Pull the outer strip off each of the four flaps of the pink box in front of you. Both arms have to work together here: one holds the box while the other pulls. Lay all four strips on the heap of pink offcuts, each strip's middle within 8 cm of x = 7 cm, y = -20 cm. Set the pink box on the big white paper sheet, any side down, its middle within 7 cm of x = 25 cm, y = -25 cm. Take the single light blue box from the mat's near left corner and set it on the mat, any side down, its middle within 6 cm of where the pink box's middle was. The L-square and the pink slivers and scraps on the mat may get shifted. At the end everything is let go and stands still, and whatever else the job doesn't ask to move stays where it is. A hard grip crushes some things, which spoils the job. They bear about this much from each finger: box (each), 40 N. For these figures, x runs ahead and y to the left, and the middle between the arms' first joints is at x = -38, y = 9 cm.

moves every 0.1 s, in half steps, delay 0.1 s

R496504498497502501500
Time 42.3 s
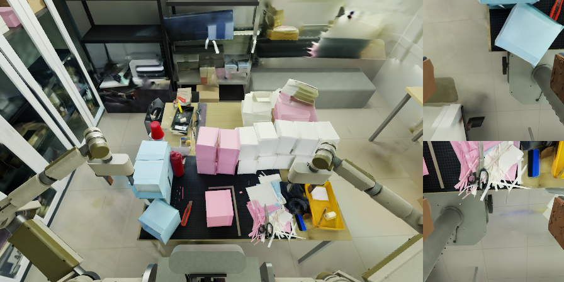C550 R598723363497600500600503494084 L403708366500600499600500499084

R483518494489510508500 L496502498
R471536487479520514500 L496502498
R456550480469528520500
R444560473459536524500
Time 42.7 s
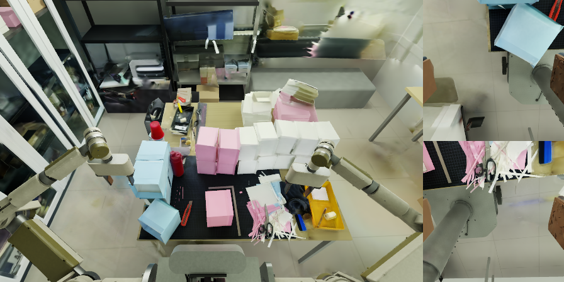C550 R594728361489599490598509483084 L403708366501600499600499499084

R432568470449546525500
R424570468440554525500
R419568469432558523500
R416566475425564522500
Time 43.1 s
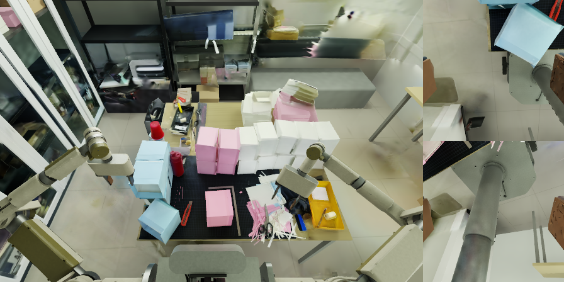C550 R579742355462584462582512444084 L403708366500600499600500499084

R418564485418568519500
R424562495412568513500
R429566506407568510500
R441570519406566508500
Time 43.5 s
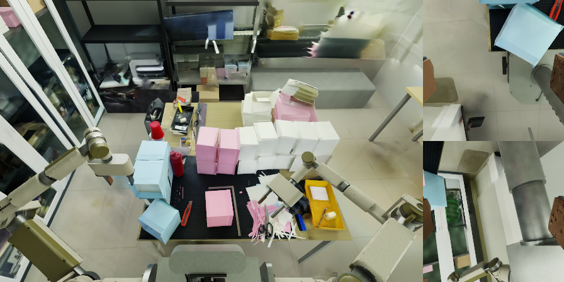C550 R562754352429549449544474414084 L403708366500600499600500499084

R454578528405562505500
R466586534408558504500
R480592535412554504500
R492594532417550504500
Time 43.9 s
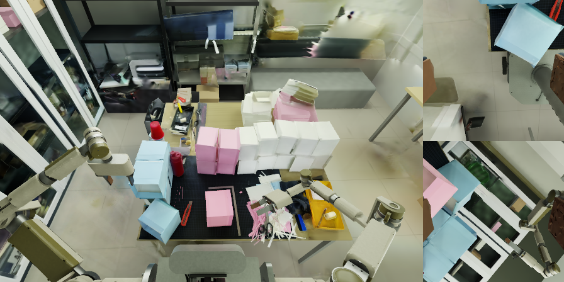C550 R553770359407515467509421439084 L403708366500600499600500499084

R502594526424544503500
R508588520436536503500
R511576514449528503500
R509558509465520502500
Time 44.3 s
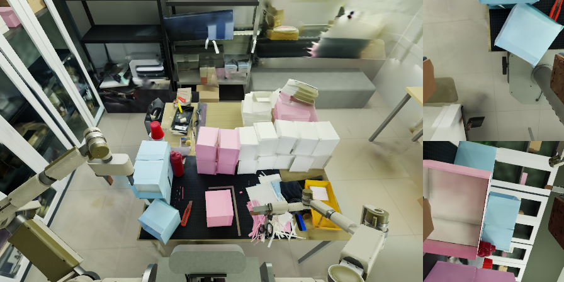C550 R554788365400502493499401486084 L403708366500600499600500499084

R504534505479512501500
R499512502491504500500
hold
R496498503
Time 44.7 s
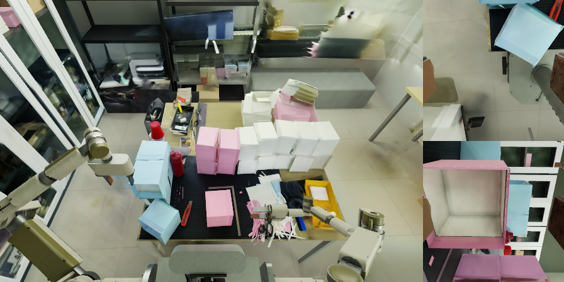C550 R555794366400501500499400499084 L403708366500600499600500499084

R496498503
R497498501
R499498502
hold
R475498510
R411494533499496502500
R340484552499492502500
R298470555502490501500
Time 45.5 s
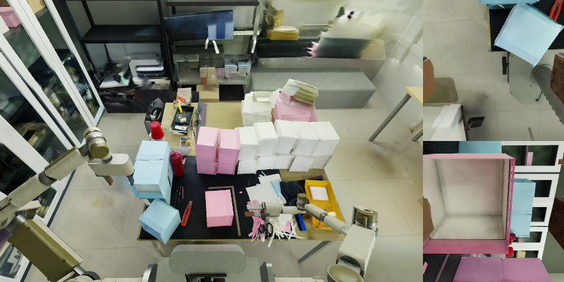C550 R543794371400501499499400500084 L403708366500600499600500499084

R308460540502488501500
R369468522502492501500
R444484507
R488496501
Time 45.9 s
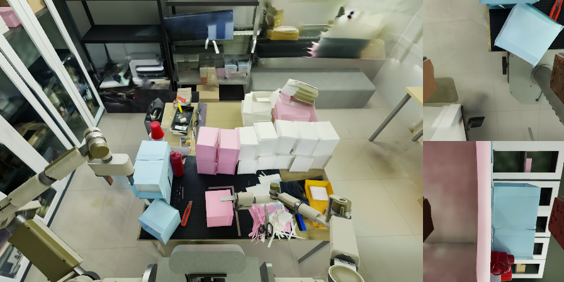C550 R511788378400500493500400500084 L403708366500600499600500499084

hold
hold
hold
R500498500500500500460
R500498500500500500460
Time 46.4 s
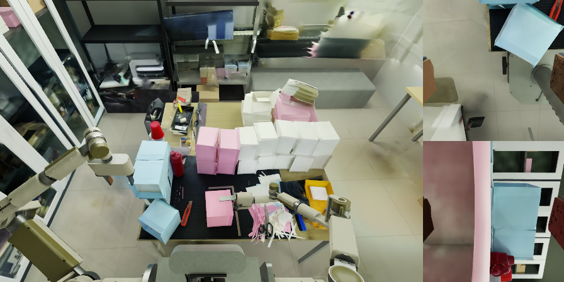C550 R510788378400501493499400499074 L403708366500600499600500499084

R500498500500500500460
R500498500500500500460
R500498500500500500471
R500500500500500500488
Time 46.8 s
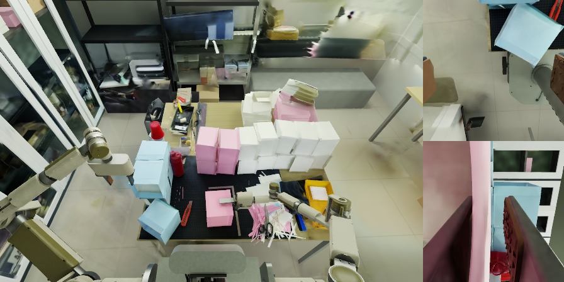C550 R510788379400501493499400499012 L403708366500600499600500499084

hold
hold
hold
hold
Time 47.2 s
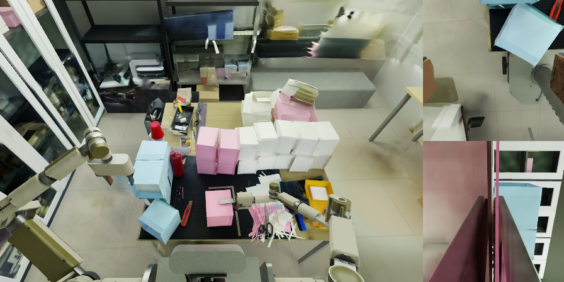C550 R510788378400501493499400499003 L403708366500600499600500499084

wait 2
R500480500501494489500
R501462498502490479500
R502462501506486471500
R502474501508484468500
R501480503509484466500
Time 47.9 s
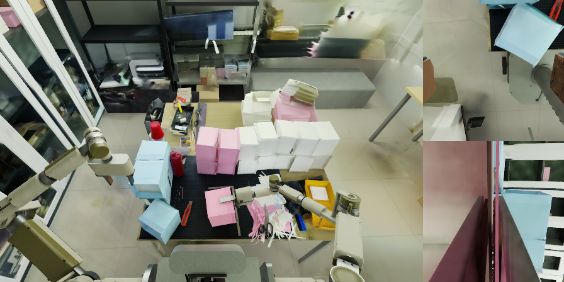C550 R511783378403518485482402497003 L403708366500600499600500499084

R502484501509484466500
R502488501510484467500
R499490502509484469500
R499494502512484468500
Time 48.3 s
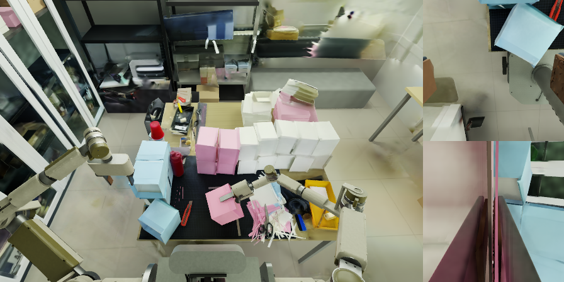C550 R512782378413543476458410489003 L403708366500600499600500499084

R499496502512484468500
R500498500514484469500
R497498501514482469500
R497498501514482469500
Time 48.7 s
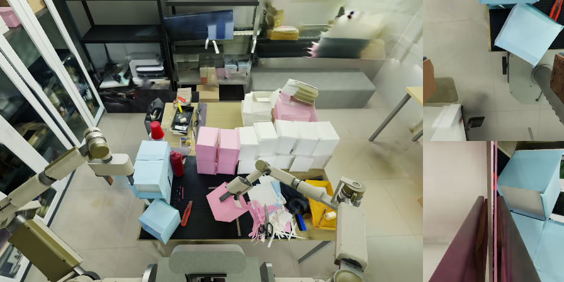C550 R512782378429565472440424475003 L403708366500600499600500499084

R499498502517484468500
R500498500517484471500
R497498501517482471500
R497500501517484471500
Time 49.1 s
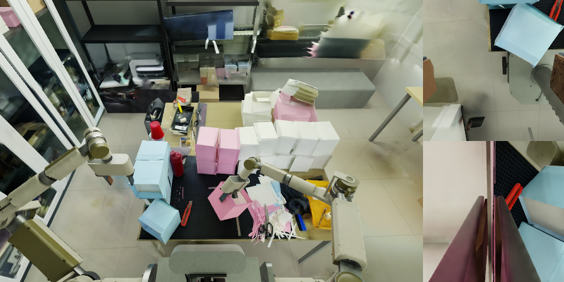C550 R513782378450582472428443460003 L403708366500600499600500499084

R497498501519484472500
R498498499520488470500
R497498501522494471500
R497500501522496471500
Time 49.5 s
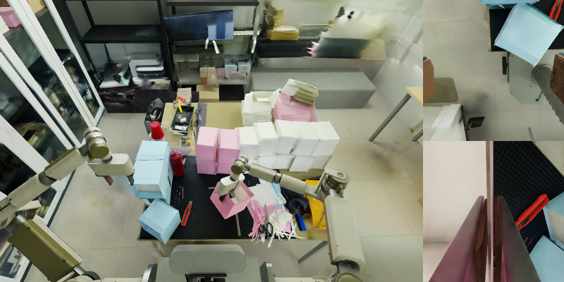C550 R514783379473594481422467447003 L403708366500600499600500499084

R500500500523498469500
R498500499523498469500
R496500498522498471500
R495500497511498483500
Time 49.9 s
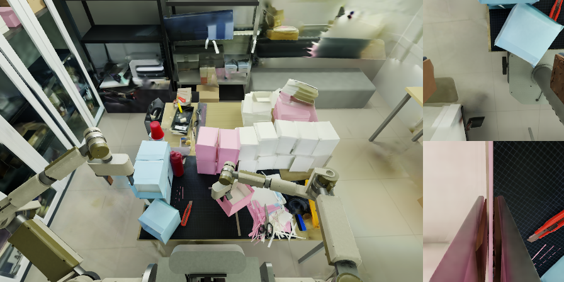C550 R515782380496600498418495443003 L403708366500600499600500499084

R495500497
hold
hold
hold
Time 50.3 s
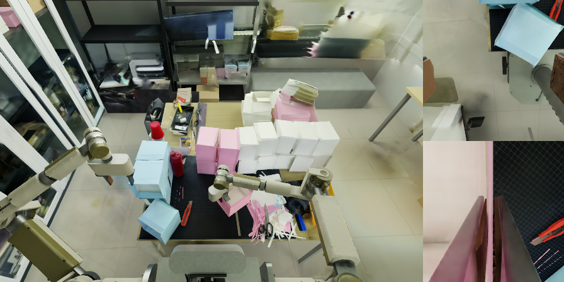C550 R513782379500600500419500442003 L403708366500600499600500499084

R479538501
R435620491
R402680463
R418652446
R460570464
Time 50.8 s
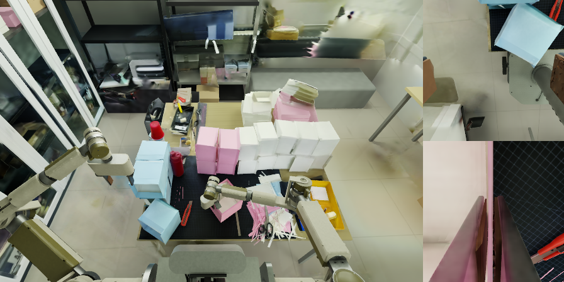C550 R501807376500600501418501442003 L403708366500600499600500499084

R490516488
hold
hold
hold
R500498500500500500531
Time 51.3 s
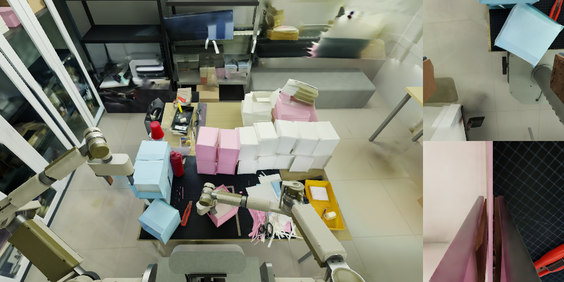C550 R497812373500600500419500442003 L403708366500600499600500499084

R500498500500500500531
R500450500500500500513
R500402500
R510386498
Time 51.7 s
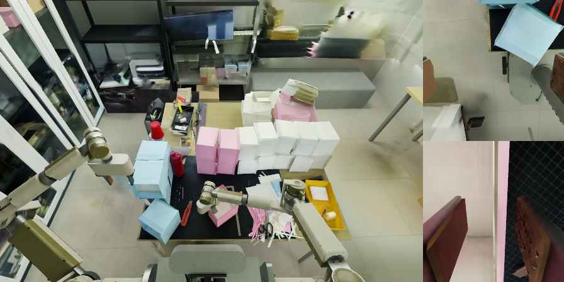C550 R498806373501600500418500442034 L403708366500600499600500499084

R519388490504500502500
R534394477507500504500
R545400469511500506500
R558414458513502509500
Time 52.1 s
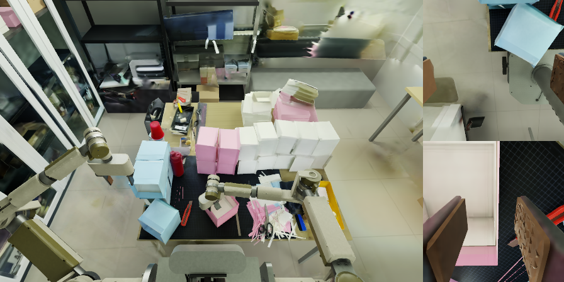C550 R502783369498600503418500442034 L403708366500600499600500499084

R566424451515502510500
R542458470509500505500
R513488496
hold
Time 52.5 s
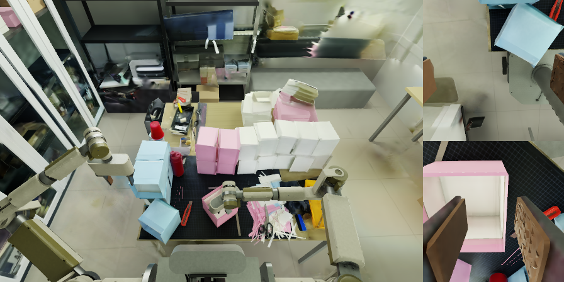C550 R512771361494599510418501443034 L403708366500600499600500499084

hold
L505504507
L522510527
L546522551499502502500
L572536571
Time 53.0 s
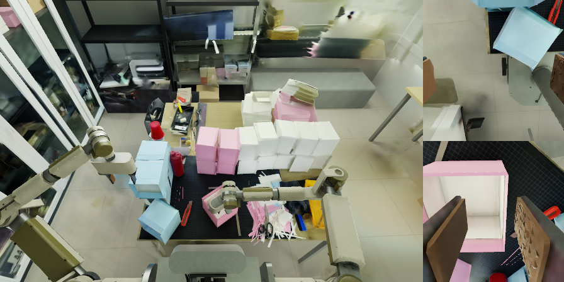C550 R512771361494599510418501443034 L406710370500600499600500499084

L598554585499504502500
L621574588500506504500
L644592583498508504500
L662606575499510502500
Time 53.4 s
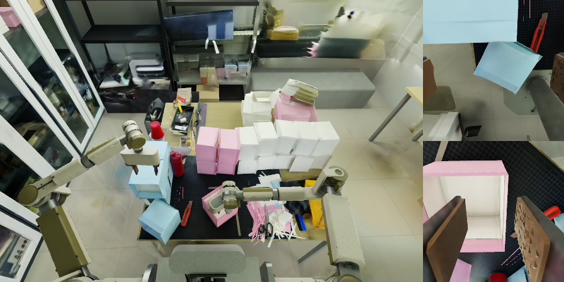C550 R512771361494599510418501443034 L428722388498600500600502497084

L674618556500512500500
L681626533498512499500
L681626512498510499500
L673618492499510497500
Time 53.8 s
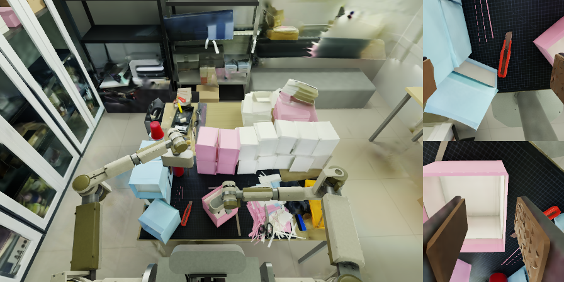C550 R512771361494599510418501443034 L463747400499600500599501490084

L653604478499512497500
L627584471499510497500
L596562471499506497500
L558536480
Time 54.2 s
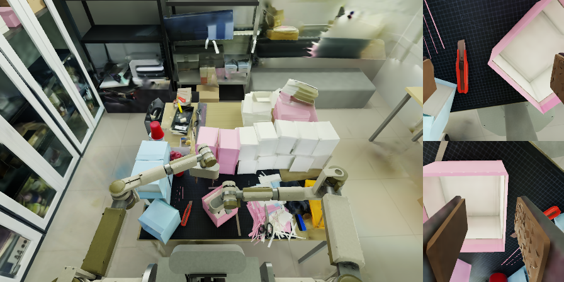C550 R512771361494599510418501443034 L493766396501600500599499483084

L522514491
L504502497
L500500500
hold
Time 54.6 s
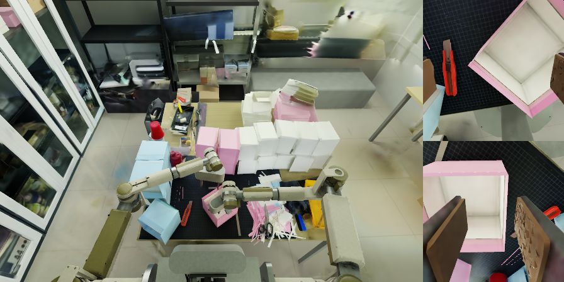C550 R512771361494599510418501443034 L498769395501600500598499482084

hold
L496524500
L481586497
L468650483498496499500
L458682467497494501500
L461670457
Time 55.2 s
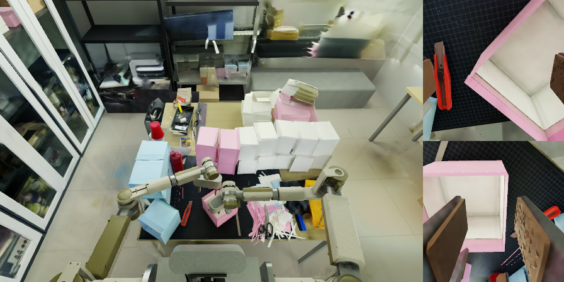C550 R512771361494599510418501443034 L493791393501600500599499484084

L475616462
L488548480
L498510495
hold
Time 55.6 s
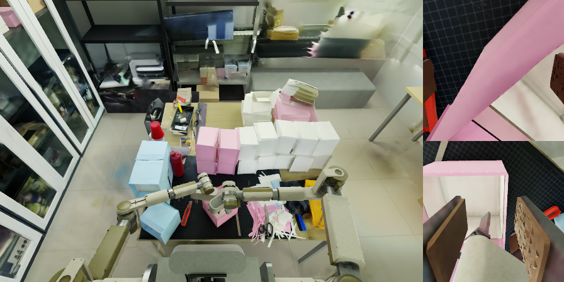C550 R512771361494599510418501443034 L489810388501600499599499485084

hold
hold
L499500502500500500460
L496500503500498500460
L495500504500498500460
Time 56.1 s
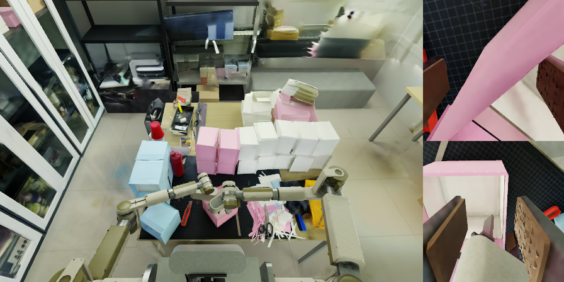C550 R512771361494599510418501443034 L489810388501600499599499485057

L495500504500500500463
L498500504500500500479
L498500504500500500492
L496502503500502500495
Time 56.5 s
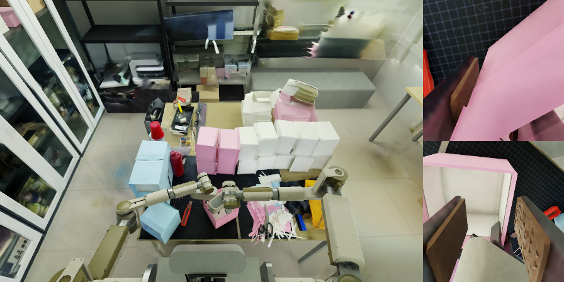C550 R512771361494599510418501443034 L489810388501600499599499486017

hold
hold
L499500502500500500506
hold
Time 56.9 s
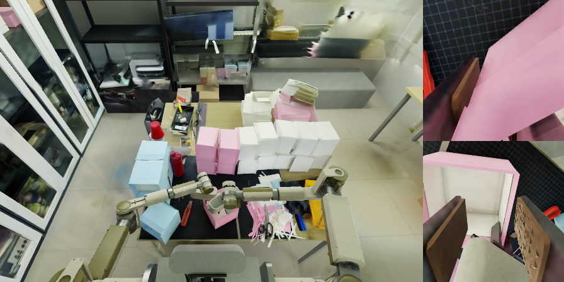C550 R512771361494599510418501443034 L489810388502600499599498486016

hold
hold
hold
L500498500
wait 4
R495512506
R476544521504506505500
R454580532510510507500
R444606530512512506500
R443612518511512506500
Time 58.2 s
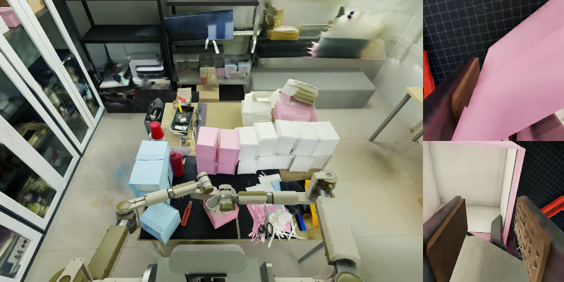C550 R506782367491598517415501447034 L489810388502600499599498486016

R451598504508510506500
R468564497505506503500
R488528494
R497506496
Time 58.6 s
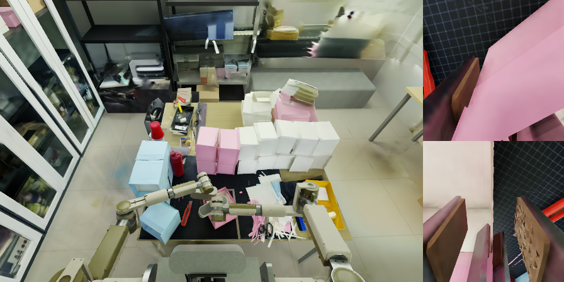C550 R497799369489597523412502452034 L489810388502600499599498486016

hold
hold
hold
R500500500500500500467
R502500501500500500467
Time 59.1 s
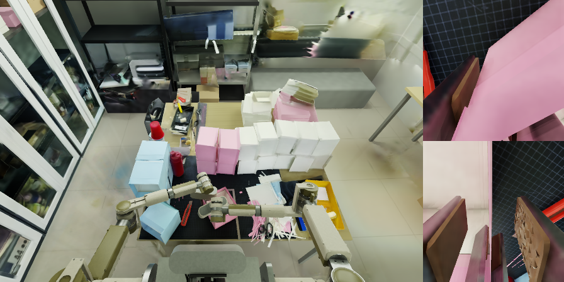C550 R497799369489597523412502453024 L489810388502600499599498486016

R502500501500500500487
hold
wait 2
R496494503
R493488505
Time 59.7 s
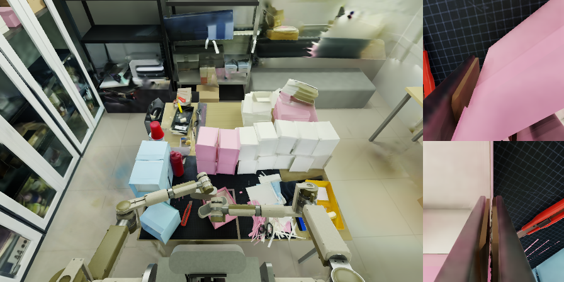C550 R497799369490597523412502453001 L489810388501600499599498486016

R494484508
R495480506
R505476487491500495500
R515472467482502491500
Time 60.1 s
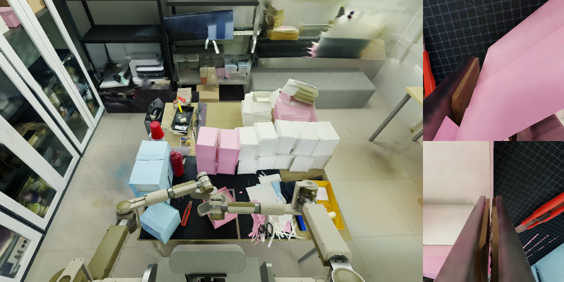C550 R497796370491597522412502453001 L489810389501600499599498486016

R524460454477502488500
R528454445473500486500
R533448441480500490500
R535446437488502494500
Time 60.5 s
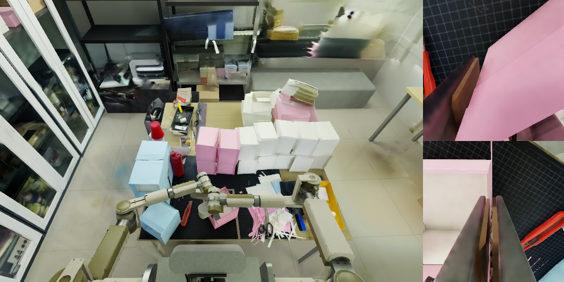C550 R502788358499600504412501452001 L489810389501600499599498486016

R534458468503510490500
R531468505515518488500
R542466515518522487500
R556460518521522486500
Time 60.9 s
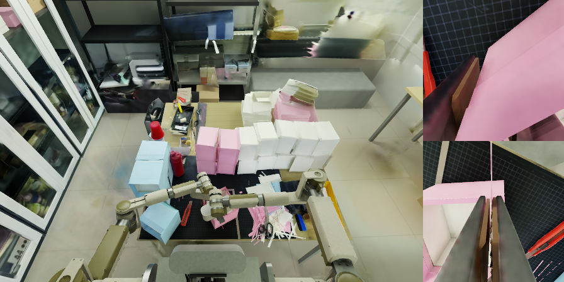C550 R510779353508599507408510461001 L489810389501600499599498486016

R567454523521522486500
R575450525518520487500
R578446527515518488500
R580446528514516489500
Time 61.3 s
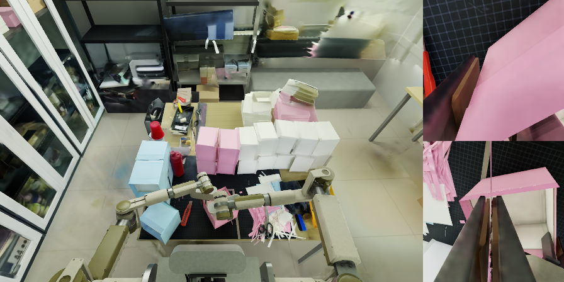C550 R524769358520596519405524478001 L489810389501600499599498486016

R547468518509510496500
R513490505
hold
hold
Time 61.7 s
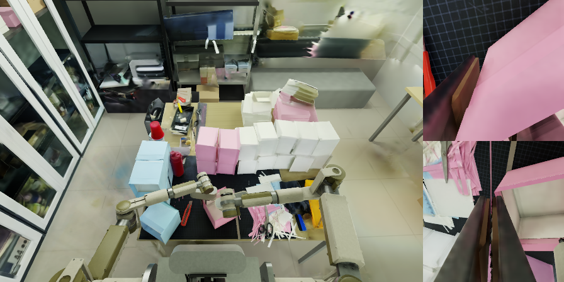C550 R533764361524594522405528485001 L489810389501600499599498486016

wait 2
R503510508
R512540524497502505500
R530582538497504510500
R557618550498506508500
